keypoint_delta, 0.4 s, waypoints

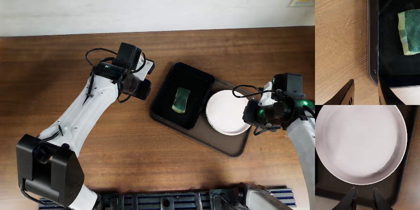R 302 643 202, -6 97 25, 93 14 -35, 18. L -52 649 307, 30 92 27, 89 -17 -42, 26. Camera 790, 0 93 36, 100 0 0

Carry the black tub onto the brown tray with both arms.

R516486497491498507501500508 L493484492507497506500497512
